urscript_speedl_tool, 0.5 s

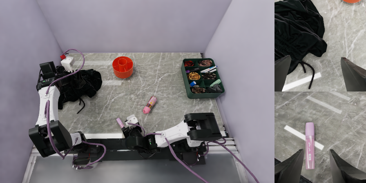R -40 864 276, -49 33 81, 85 -2 53, 46. L -331 739 502, 32 60 74, 94 -12 -31, 86. Camera 956, 2 86 50, 100 -2 0

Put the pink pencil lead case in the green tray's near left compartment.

speedl(in_tool([0.000, 0.001, -0.001, 0.00, 0.00, 0.00]), a=5) # right
rq_move(118) # right
speedl(in_tool([0.000, 0.000, 0.000, 0.00, 0.00, 0.00]), a=5) # left
rq_move(0) # left
